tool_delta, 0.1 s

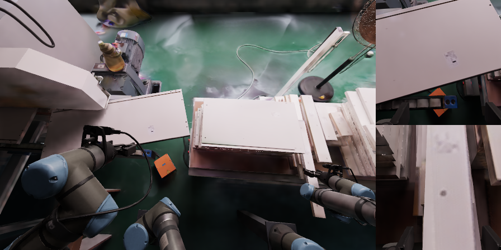R 771 1024 101, 5 89 45, 99 -1 -10, 80. L -287 558 162, 3 87 49, 99 3 -10, 88. Camera 1150, -4 92 40, 100 4 0

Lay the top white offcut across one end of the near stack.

R531500518500501500501
